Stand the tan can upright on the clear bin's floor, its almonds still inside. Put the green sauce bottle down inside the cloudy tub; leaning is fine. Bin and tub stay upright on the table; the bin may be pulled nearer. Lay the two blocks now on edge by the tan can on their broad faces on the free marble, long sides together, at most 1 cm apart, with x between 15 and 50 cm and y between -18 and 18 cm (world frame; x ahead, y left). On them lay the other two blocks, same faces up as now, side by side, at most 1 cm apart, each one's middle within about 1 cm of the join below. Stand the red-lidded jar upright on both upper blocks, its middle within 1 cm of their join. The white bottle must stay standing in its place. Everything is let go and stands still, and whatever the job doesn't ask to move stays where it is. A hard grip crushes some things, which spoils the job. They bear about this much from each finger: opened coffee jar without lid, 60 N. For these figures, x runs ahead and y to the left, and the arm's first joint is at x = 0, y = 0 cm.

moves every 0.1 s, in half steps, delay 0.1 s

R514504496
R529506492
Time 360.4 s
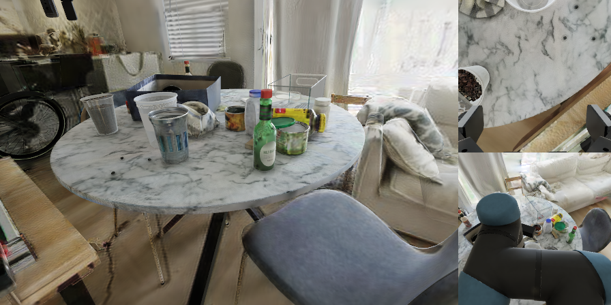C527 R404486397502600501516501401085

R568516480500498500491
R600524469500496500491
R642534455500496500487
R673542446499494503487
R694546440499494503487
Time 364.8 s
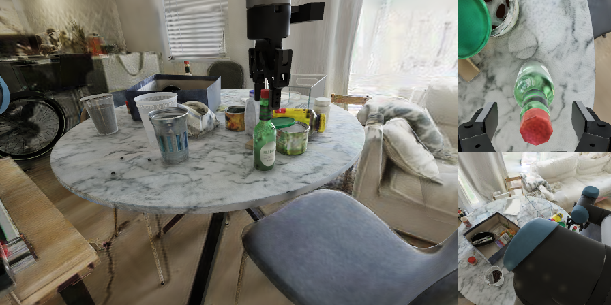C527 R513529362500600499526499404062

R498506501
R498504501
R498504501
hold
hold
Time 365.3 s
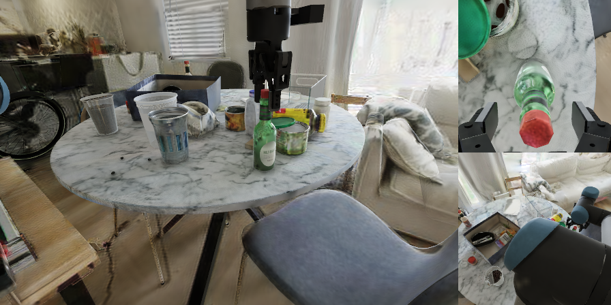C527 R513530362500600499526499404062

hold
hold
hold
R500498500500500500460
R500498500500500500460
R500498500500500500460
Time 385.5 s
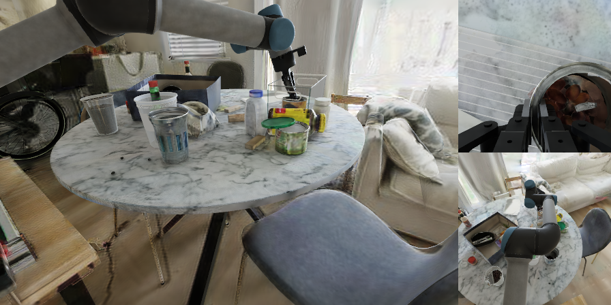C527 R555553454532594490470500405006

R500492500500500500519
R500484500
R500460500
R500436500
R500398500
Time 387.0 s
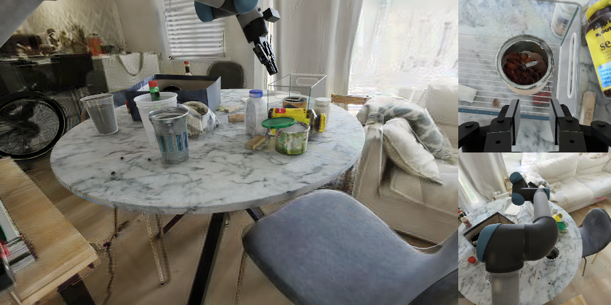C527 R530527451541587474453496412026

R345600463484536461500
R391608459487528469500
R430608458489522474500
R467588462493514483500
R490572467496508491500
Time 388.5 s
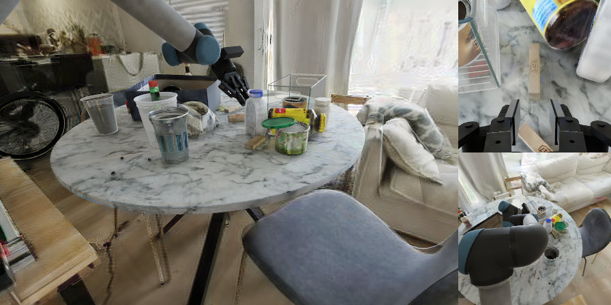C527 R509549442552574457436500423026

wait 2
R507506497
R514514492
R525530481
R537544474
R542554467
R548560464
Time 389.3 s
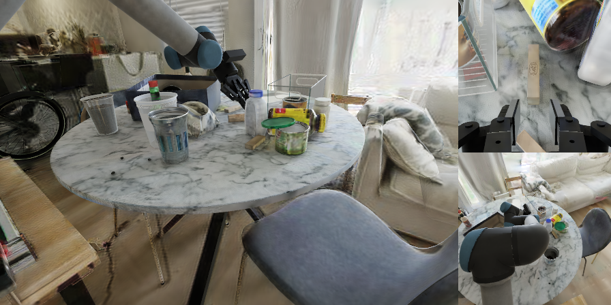C527 R511552440552574457436499423026

R543554469
R537546474
R527532482
R519522488
R513514495
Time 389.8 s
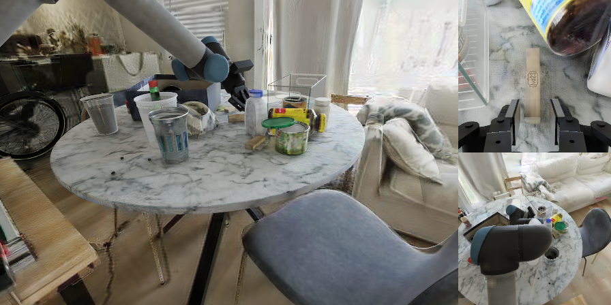C527 R517560435551574457436499423026

R508508499
R506504500
R505500502
R503500503
R503498503
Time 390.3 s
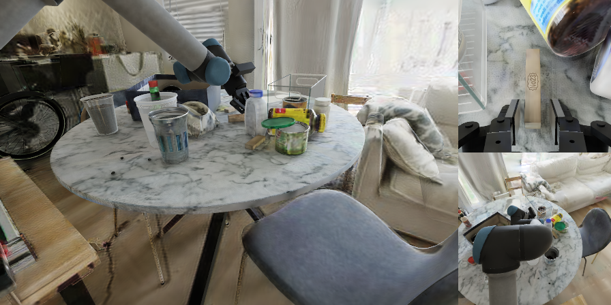C527 R518561434551574457436499423026

hold
hold
hold
hold
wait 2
R499500498500502500474
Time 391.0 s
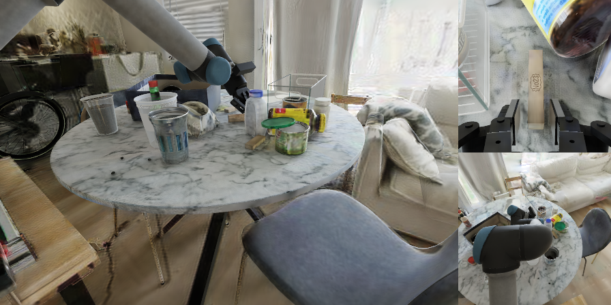C527 R518561434552574457436500423026

R499500498500502500474
R499500498500502500474
hold
R496494502500500500481
R492488506500500500487
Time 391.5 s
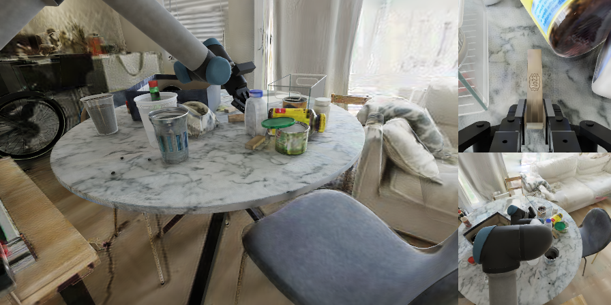C527 R518561434551574457436500423014

R479468518500500500487
R467450529500500500487
R442418538502496504490
R423392544505490507490
R398366537510480513490
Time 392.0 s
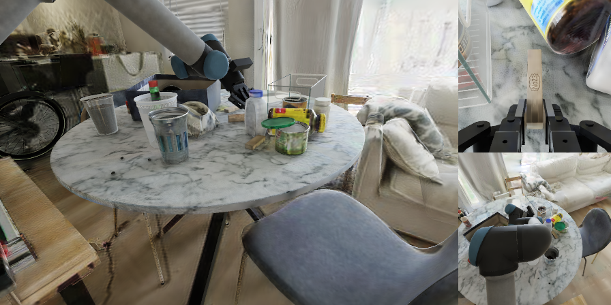C527 R515556437551575457436499423014

R380348529516470522490
R364334512521460528490
R352328500524452536490
R346324489525446539490
R341322485529442542490
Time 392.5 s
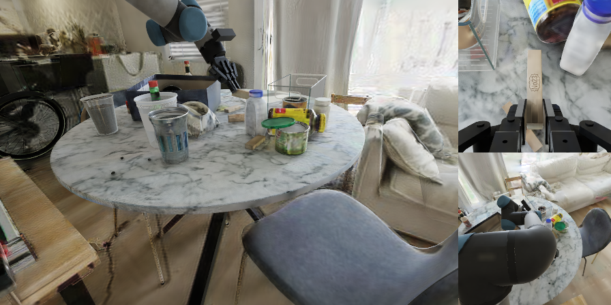C527 R498535440547583471448499414014

R339322479531438541490
R338322477532438541490
R335340464535436535490
R330356453536436533490
R324390429540434527490
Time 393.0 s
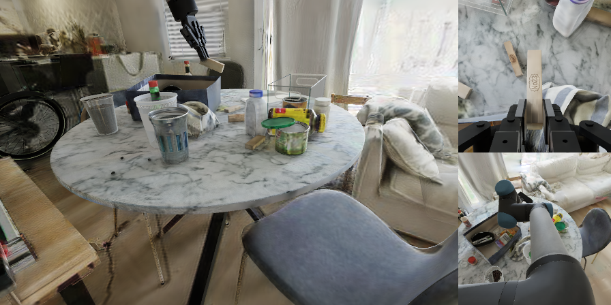C527 R475509437532595497477505403014

R320420409542434521490
R316450389545434518490
R313472375545434514490
R313490371548436510490
R314502368551436507490
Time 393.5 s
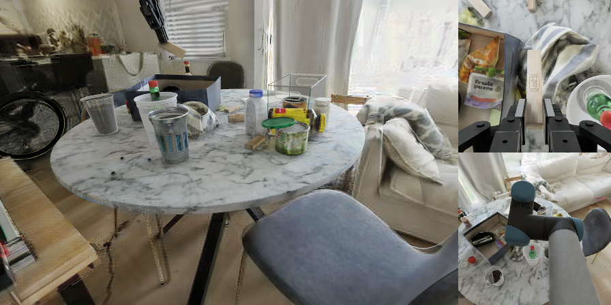C527 R448497422516595526509525404014

R330532376554438503490
R345558385556440498490
R371602400559444495490
R394636413559446490490
R411668423562448487490
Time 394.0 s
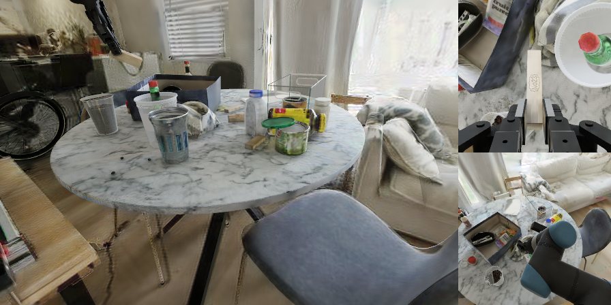C527 R424503403500585553536549421014

R425686430564450486490
R431696436563454484490
R435700439561456485490
R443696448555462487490
R449686456547468489490
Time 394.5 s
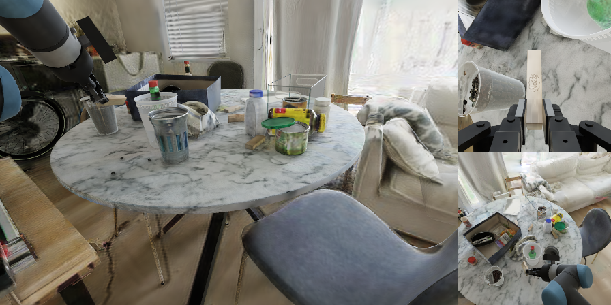C527 R413531391487566574556566451014

R460660473534478492490
R471638484521486493490
R480606493511492495490
R488582498506494498490
R492556501
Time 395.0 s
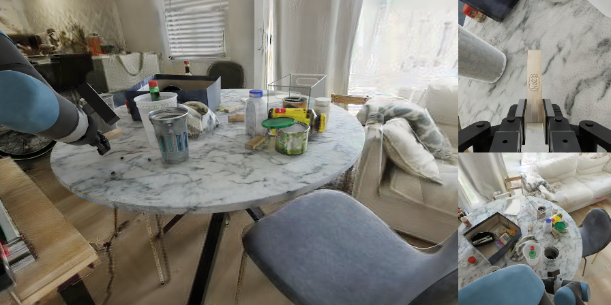C527 R408554387481553582563571469014

R494538500
R496524502
R496514502
R496508502
R496504502
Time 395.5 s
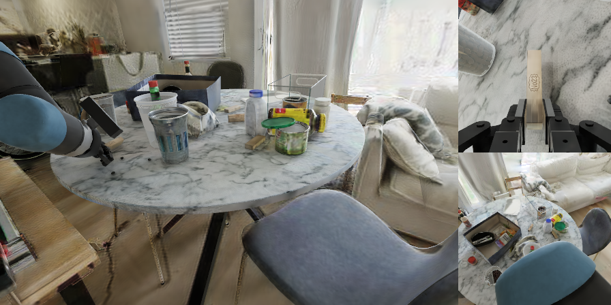C527 R408560387480552583564571471014

R496502502
hold
hold
hold
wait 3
R502498499500502500514
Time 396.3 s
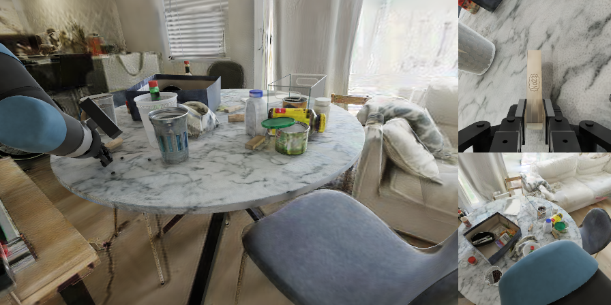C527 R407560387479552583564571471014

R502498499500502500513
R502496499500500500513
R502496499500500500513
R504496498500500500512
R507498497
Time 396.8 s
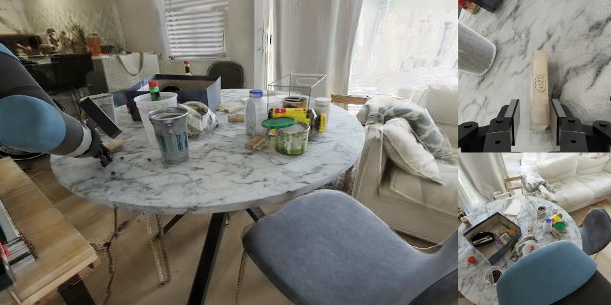C527 R407560387480552583564571471027

R517496493
R524494490
R535476485
R542460482
R551424483498502501500
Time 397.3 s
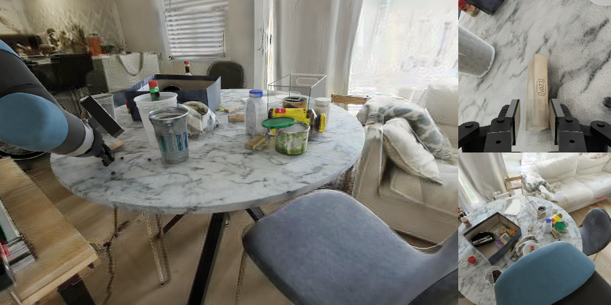C527 R409559386480552583564571471026

R557392487494504500500
R569358495484508503500
R580332503474510506500
R592314513465514509500
R603302522457518512500
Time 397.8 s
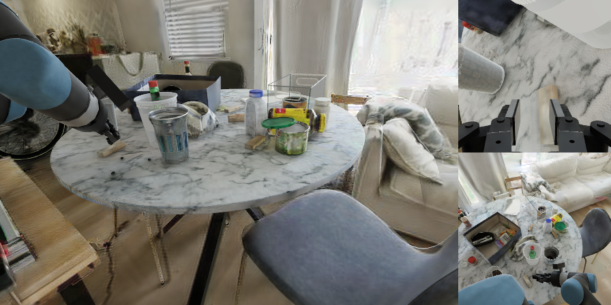C527 R419543384481557580562570465026

R618314533453522511506
R632328544451524512506
R651366560450526510507
R670400573450526510507
R687436588449528508506
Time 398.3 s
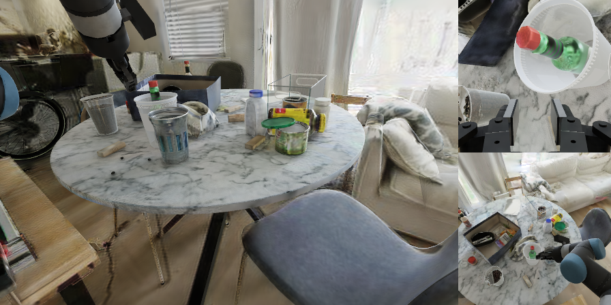C527 R437517389484574566552563443030

R701464600449528508500
R705490609448530507500
R705508615450532504500
R689536624449532502500
R675560630450534500500
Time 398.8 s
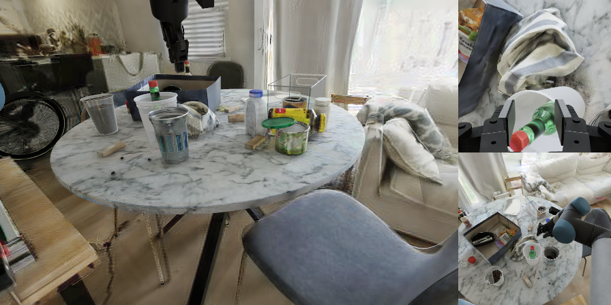C527 R466512402488588546540546421034

R650594639452534499500
R631620644451534497500
R616640651453534496500
R606652653452534494500
R594648645456532493500
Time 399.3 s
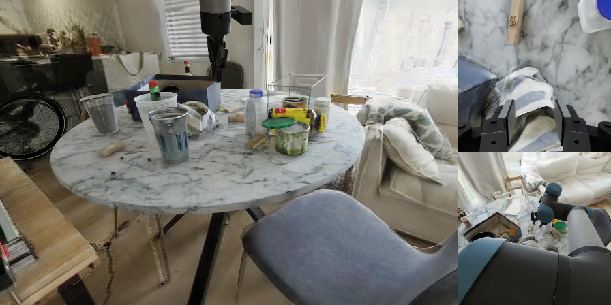C527 R488526422494597523524524406034

R584640636458530494500
R566614611467524494500
R552592587474520496500
R533562558481514497500
R521540534488508498500
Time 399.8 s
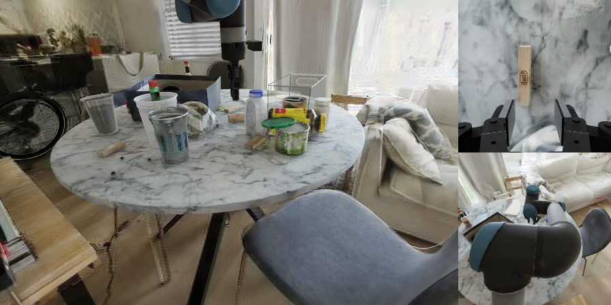C527 R500544441499600504511504401034

R510524519493504499500
R507514510
R502510506
R502508504
R502506504
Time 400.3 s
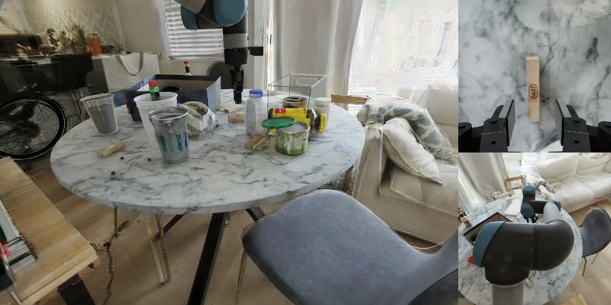C527 R502547444500600500508500400034

R501504502
hold
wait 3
R500508500
R499518498
R497536499
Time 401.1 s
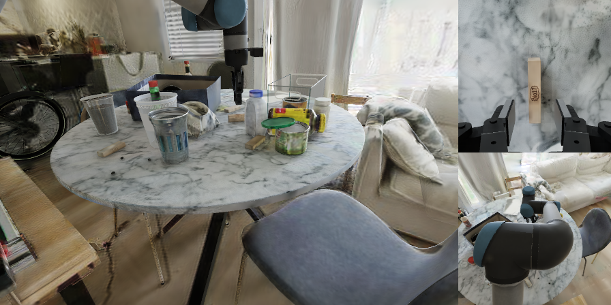C527 R502548444500600499508499400034

R497554499501498502500
R497566499
R497572499
R497564499
R497556497
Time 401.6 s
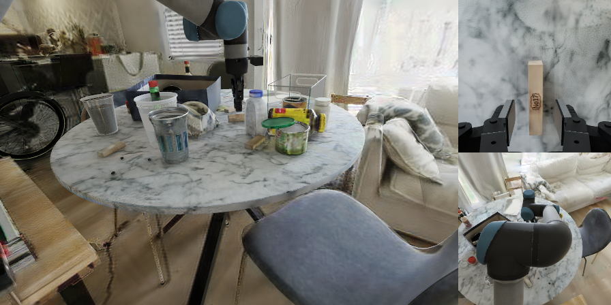C527 R502555444500600500509500400034

R498542496
R498532496
R498520496
R498514496
R498508496
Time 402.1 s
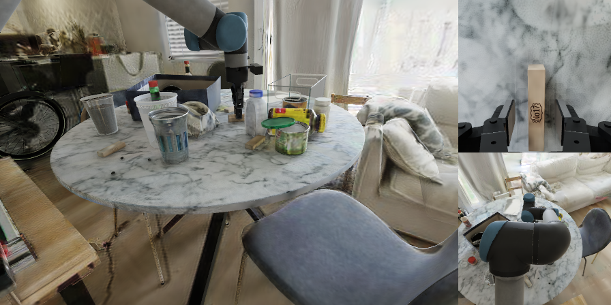C527 R502561444500600500509500400034

R498506496
R498504496
R499504498
hold
hold
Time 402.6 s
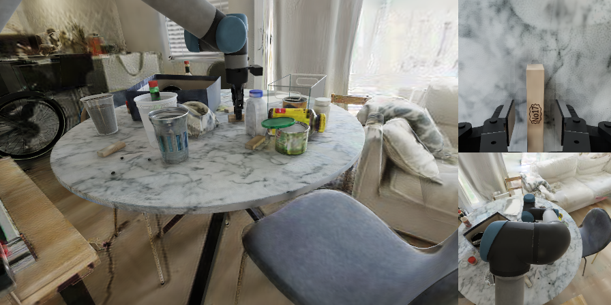C527 R501562444499600500509500400034

hold
hold
hold
R500498500499500498466
R500498500499500498466
R500498500500500500466
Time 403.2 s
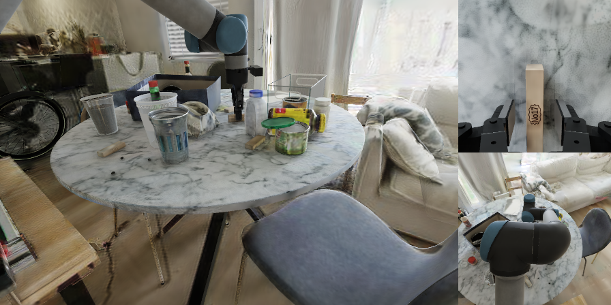C527 R501562444499600500509500400034

hold
R500498500500500500473
R500496500500500500487
R500490500500500500487
R500484500500500500487
R501458502
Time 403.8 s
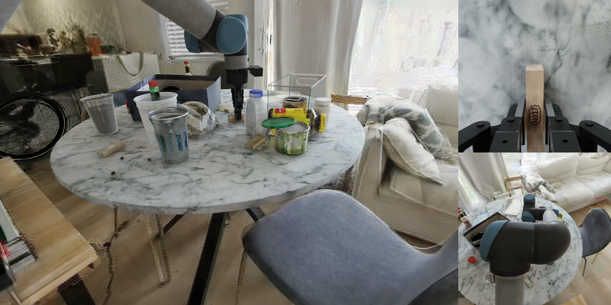C527 R501562444499600500509500400014

R501434502
R492400501
R483372501
R457350501
R433338500
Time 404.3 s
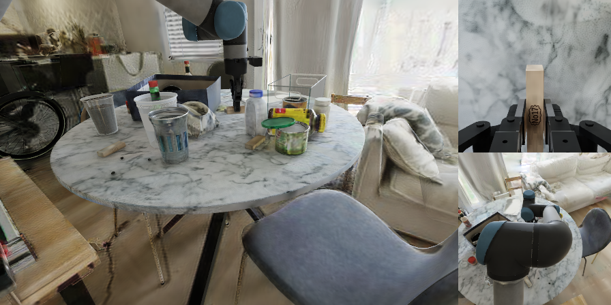C527 R500553444499600499509499400014

R400338495
R372346489
R346370476500508496490
R331392465501518491490
R317424447497538484490
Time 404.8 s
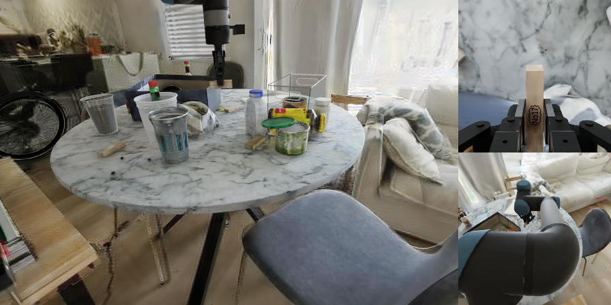C527 R485530442499600499508499400014

R309450433497558477490
R306472421497582467490
R303484414500600459490
R304492411503616451490
R306494411510626446490
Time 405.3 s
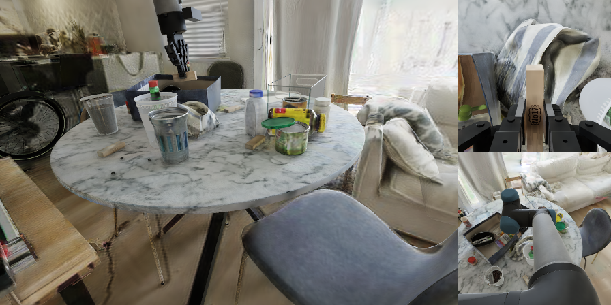C527 R457523433512599496475499403013

R310496411516632439490
R312496410520634435490
R322508408529634431490
R328520406537634428490
R340544398545632422490
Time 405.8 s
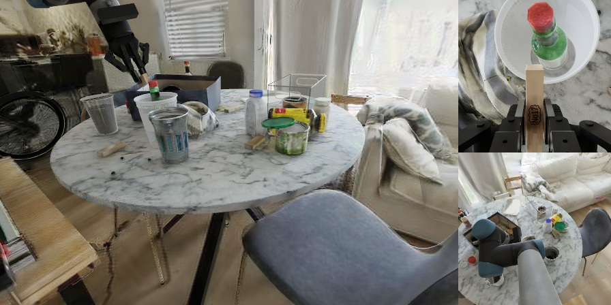C527 R429523420535593486423520439014

R350566392554630418490
R367582391556622418490
R380590392557614419490
R404582406549594431490
R423570422541576443490
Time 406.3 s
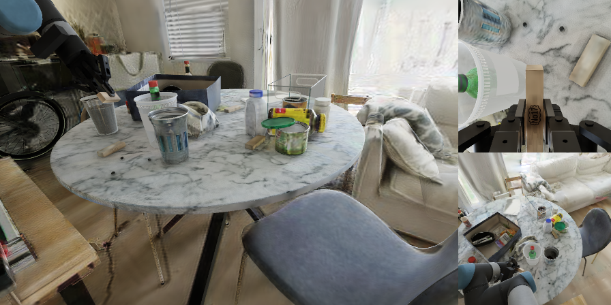C527 R409532406556580477418557498014

R449548446529552460490
R468530466518532475490
R484516483510516487490
R492508491506508493490
R496504495
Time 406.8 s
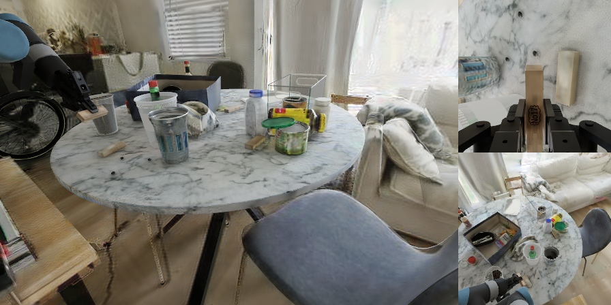C527 R401539398564571471434570528014

hold
hold
hold
hold
hold
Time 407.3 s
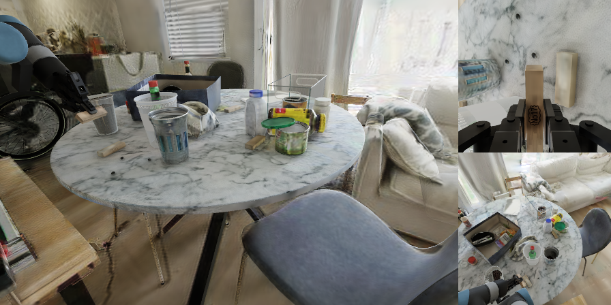C527 R401539398565571471436571530014

hold
R501508502
R503516501
R502536499
R503554497
R503578497
R504594494
R504598494
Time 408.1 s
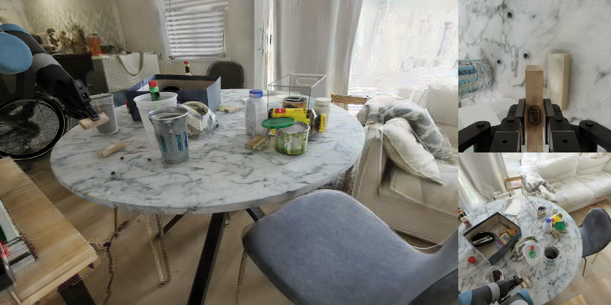C527 R401545398565571472436571529014

R504596494
R502580495
R503566497
R501546497
R501532497
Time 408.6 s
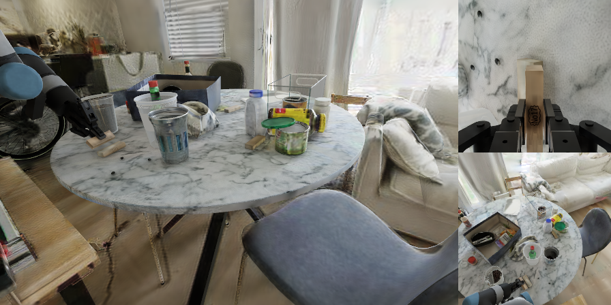C527 R401558397565571472436571529014

R501520497
R501512497
R500508500
R500504500
hold
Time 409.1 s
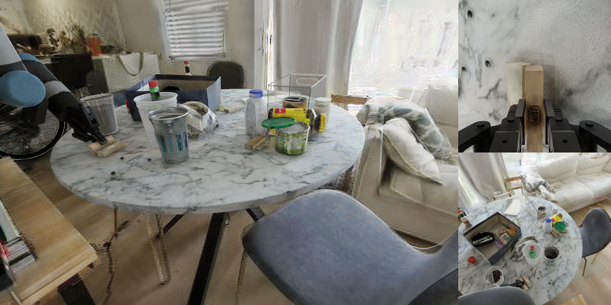C527 R401561397565571472436571529014

hold
hold
R500500500500500500514
R500498500500500500513
R500498500500500500513
R500496500500500500513
